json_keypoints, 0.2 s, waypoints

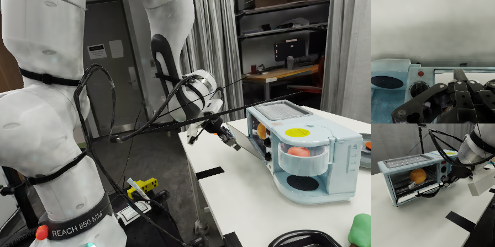R 521 106 112, 52 -29 -81, 46 89 -2, 0. Camera 78 -446 465, 39 87 -31, 88 -45 -16
{"arm": {"points": [458.7, 141.1, 208.3, 516.0, 97.2, 111.9, 525.5, 115.3, 111.4]}}

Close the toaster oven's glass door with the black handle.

{"arm": {"points": [490.4, 114.8, 251.1, 545.7, 71.9, 153.1, 555.5, 89.4, 153.1]}}
